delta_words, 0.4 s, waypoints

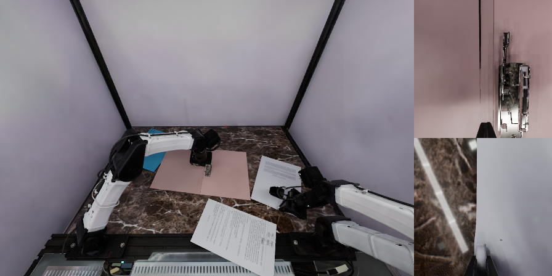R 319 660 301, -43 89 16, 42 4 90, 8. L -30 623 518, 3 94 33, 99 1 -12, 0. Camera 675, 0 65 76, 100 1 0

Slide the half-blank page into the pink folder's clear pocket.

R right 12 up 26 away 3 ccw 2 tipright 1 close 8 L right 0
